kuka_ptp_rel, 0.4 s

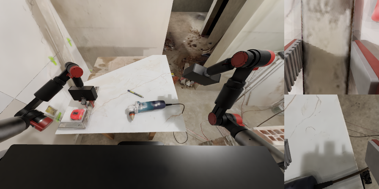R joints 146 -86 -89 -102 13 128 25, 521 -280 202, 49 13 -86, -23 -94 -27, 60. L joints -125 -70 131 -90 -49 116 136, 436 369 23, -27 -1 -96, -1 100 0, 37. Torso joints 628. Base. Head 0 56. Camera 110 -2 643, 57 0 -82, 1 -100 1

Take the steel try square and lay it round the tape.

R: GRIP(59.9)
L: PTP_REL {A1 0.25, A2 0.00, A3 0.08, A4 0.35, A5 0.26, A6 -0.50, A7 0.37}
L: GRIP(0.0)
